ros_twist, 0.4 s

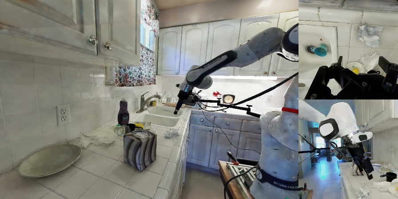R 430 -305 158, 33 -4 -94, 10 99 -1, 84. Camera 434 567 383, 22 -96 -16, -97 -22 3

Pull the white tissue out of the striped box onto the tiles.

twist: {linear: {x: -0.001, y: 0.003, z: -0.003}, angular: {x: 0.01, y: -0.01, z: 0.00}}
gripper: {position: 0.084}
